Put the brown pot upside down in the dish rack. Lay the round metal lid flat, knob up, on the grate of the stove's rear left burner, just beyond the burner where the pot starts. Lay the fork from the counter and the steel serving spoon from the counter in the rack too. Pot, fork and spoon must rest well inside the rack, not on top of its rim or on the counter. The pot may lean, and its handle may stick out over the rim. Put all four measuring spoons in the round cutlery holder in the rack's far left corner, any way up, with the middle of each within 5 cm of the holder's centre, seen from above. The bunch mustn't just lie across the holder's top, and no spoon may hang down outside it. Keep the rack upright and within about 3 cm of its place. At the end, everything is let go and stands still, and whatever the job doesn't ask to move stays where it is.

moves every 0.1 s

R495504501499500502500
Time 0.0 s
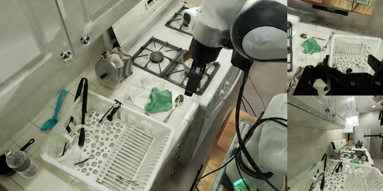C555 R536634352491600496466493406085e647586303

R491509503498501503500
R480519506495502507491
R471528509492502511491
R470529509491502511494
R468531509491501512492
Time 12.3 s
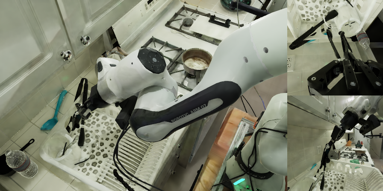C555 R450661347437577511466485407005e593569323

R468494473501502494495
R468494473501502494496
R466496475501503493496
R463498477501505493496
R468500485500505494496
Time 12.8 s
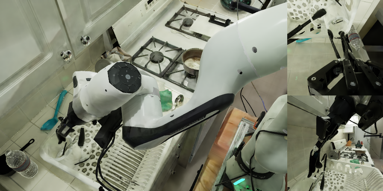C555 R439659332441580513464489407005e585570324

R466506494499510493496
R467512501499512492496
R471512505499512493496
R473514507499512493496
R477513509499512494496
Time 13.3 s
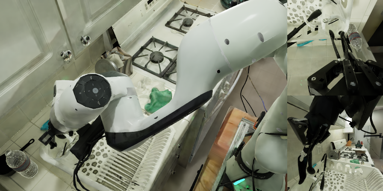C555 R431663330448583519453490412005e575573330

R481512510499511494496
R484510510500510495496
R486508511500509495496
R489507511500508496496
R490506511501507496496
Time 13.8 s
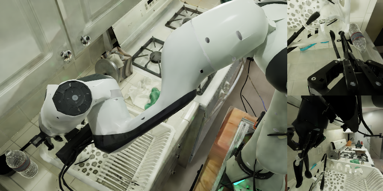C555 R426666330452585521445490417005e568576333

R491506512501507496496
R491506512501507495496
R493504511501506496496
R495502510501504497496
R497500510501503497496
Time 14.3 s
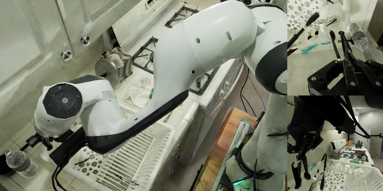C555 R424669330455586523441491420005e564578334

R499499510502503497496
R500498510502503497496
R500499509502503497496
R499499507
R499500505
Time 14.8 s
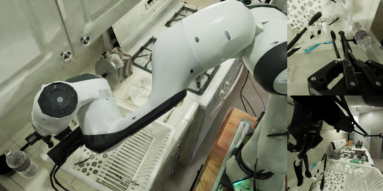C555 R424668333457587525439493421005e563579334

R499500502
hold
hold
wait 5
R500507502
R498514504
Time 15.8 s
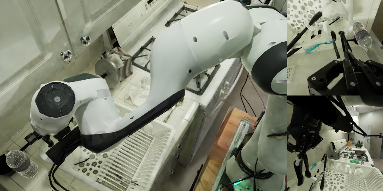C555 R423669333458587526439494421005e562579335

R498526503
R497535502
R496541499
R496543497498499502496
R497542497498498502496
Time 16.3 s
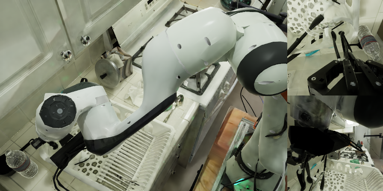C555 R423681335460587527438496422005e557583337

R498537497498498502496
R499528497498499502496
R499522497498499503496
R498518497498499503496
R499516498498499502496
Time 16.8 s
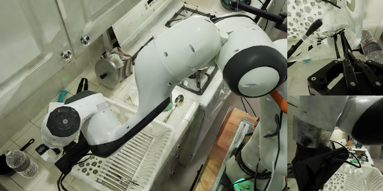C555 R422691335459587527438495421005e553586338

R500513498
R499511499
R498510499499499502496
R497510499499499503496
R497509499498499503496
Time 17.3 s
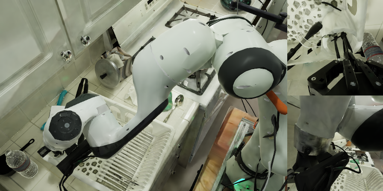C555 R422695335459587527438496421005e551587338

R497508499498499502496
R497507500
R497505499
R497503499
R497502499498499503496
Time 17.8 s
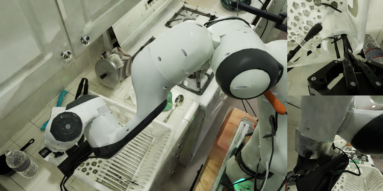C555 R422697335460587527438496421005e551588338

R497501499498499503496
R497501499499499502517
R498501499499499502517
R498501500499499502515
R499501498499499501506
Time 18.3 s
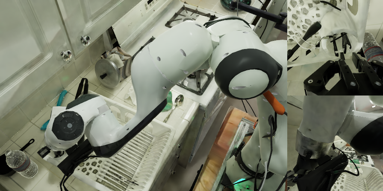C555 R421697335458587526439494421022e550588338

R500502497
R501501497
R502500498
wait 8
R503494499
R506490497
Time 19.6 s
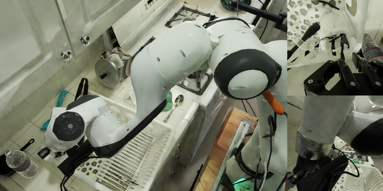C555 R421697334457587525440493421022e551588338

R512477495
R519466493
R523465501502498498507
R526469510506496495507
R526485528510492492518
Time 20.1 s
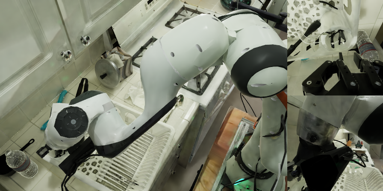C555 R424688333456586526442495419031e556583337

R524499540513490489513
R518506537511491490510
R518507540511491490506
R519504543512490490505
R520502544513489490500
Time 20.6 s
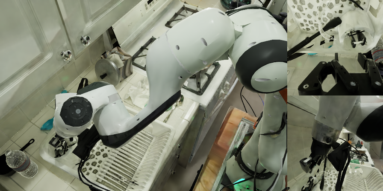C555 R431690346462587531452510413047e559582338

R523498548514489489500
R525496549514489489500
R527494550514489489500
R521494537511491492500
R522494537511491491500
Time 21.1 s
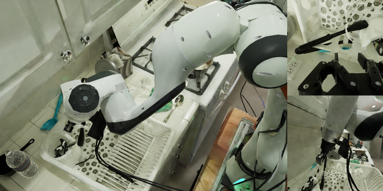C555 R437690361466586538465526410047e563580340

R523494539512491491500
R526494545513490490500
R521495536510492492500
R522495538510492491500
R522494539511491491500
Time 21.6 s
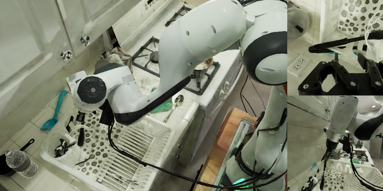C555 R444690374470585544477539411047e566579341

R525494545513489490500
R520494536510492492500
R521494536510491492500
R521494537511490491500
R523494543512489490500
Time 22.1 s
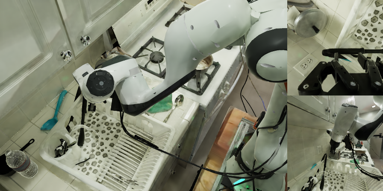C555 R451689387473582551491551414047e568578342

R519494534509492492500
R517496536509491492500
R516497538510489491500
R516498541510489490500
R513505544510488488500
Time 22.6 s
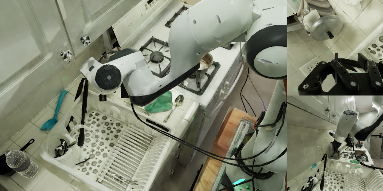C555 R458689401477578558506561421047e569578344

R508510545510487486500
R503512537508489487500
R493521536507489486500
R485525536507489484500
R481526535506491485500
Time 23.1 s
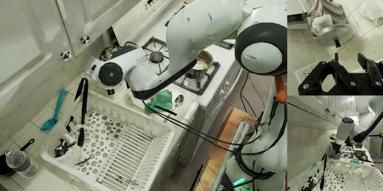C555 R461695412481577561527564428047e566580348

R479526534506492486500
R479524531505493487500
R480521527505494488500
R482517524505495490500
R484513521505496492500
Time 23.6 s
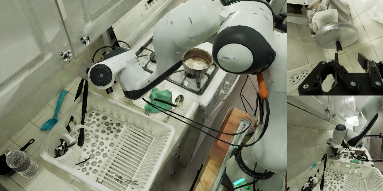C555 R457703420487577563541562433047e559587354

R486510518505497493500
R487508516504498493500
R488507515504498494500
R488507515504498494500
R489507514504498494500
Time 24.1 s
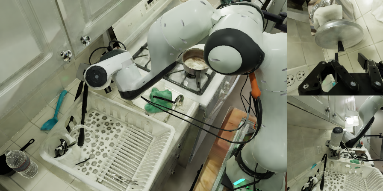C555 R455706422489576564546561435047e555591356

R491505513504498495500
R492503511503499496500
R493501510503500497500
R494500509503500497500
R494499508503500498500
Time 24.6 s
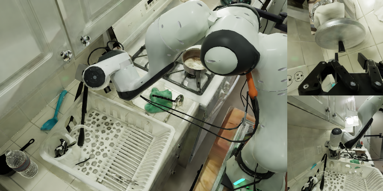C555 R454708424490576564548560436047e554592357

R495500508503500498500
R495500507
R496500505
R497500503
hold
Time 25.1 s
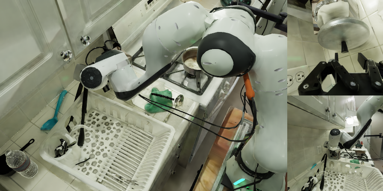C555 R453708426491575566549561438047e552594357

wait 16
R501502501
R501504503
R501510509500498500500
R500517515
R498523518499497500500
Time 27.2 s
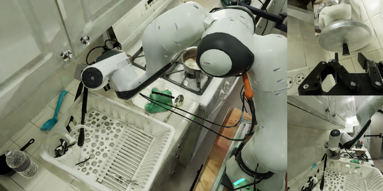C555 R454708428492574567550561439047e552595358

R495528520498497501500
R491527519498497502500
R489525519498497502500
R488520515498498502500
R488516511498499502500
